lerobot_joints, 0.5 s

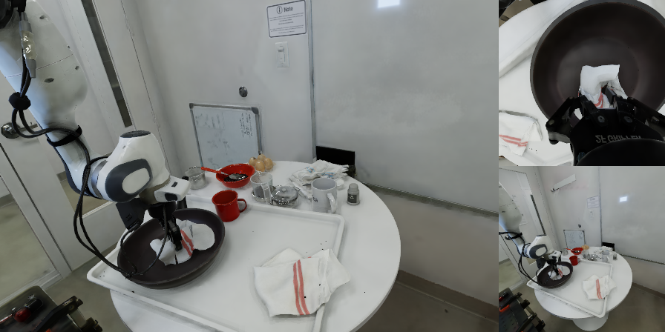R joints 12 33 -1 -137 5 171 28, 480 82 62, 2 1 -100, 36 93 1, 51. Camera 133 -518 589, 70 56 -44, 57 -81 -14
{"j1.pos": 11.5, "j2.pos": 32.6, "j3.pos": -1.4, "j4.pos": -136.6, "j5.pos": 4.6, "j6.pos": 170.9, "j7.pos": 28.0, "grip.pos": 58}

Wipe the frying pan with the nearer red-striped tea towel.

{"j1.pos": 20.5, "j2.pos": 34.1, "j3.pos": -2.4, "j4.pos": -134.7, "j5.pos": 4.8, "j6.pos": 169.3, "j7.pos": 35.8, "grip.pos": 15}
